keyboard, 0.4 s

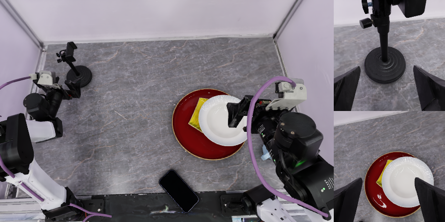R 205 537 242, -14 34 93, 97 24 6, 86. L -410 750 459, 11 7 99, 99 -1 -11, 86. Camera 848, -1 92 39, 100 1 0

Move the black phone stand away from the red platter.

L> a2 w25
